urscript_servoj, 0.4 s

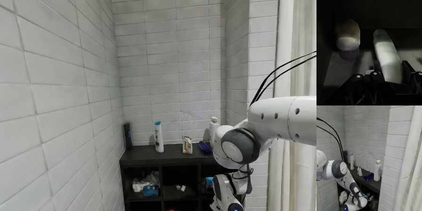R joints -2 94 -15 -73 -150 136 5, 645 -250 27, 76 -49 -42, -54 -84 2, 39. Camera 80 420 740, 89 -44 -13, -45 -89 -7
servoj([-0.0352, 1.6356, -0.2660, -1.2698, -2.6238, 2.3675, 0.0938])
rq_move(143)

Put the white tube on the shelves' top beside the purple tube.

servoj([-0.0028, 1.5872, -0.2737, -1.3861, -2.6649, 2.3015, 0.1744])
rq_move(254)
